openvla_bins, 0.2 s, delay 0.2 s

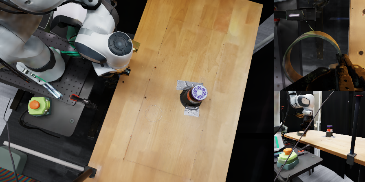R -99 -89 904, -16 13 98, 92 38 9, 4. Camera 949, 0 -22 -98

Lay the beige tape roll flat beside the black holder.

148 126 126 127 132 127 0
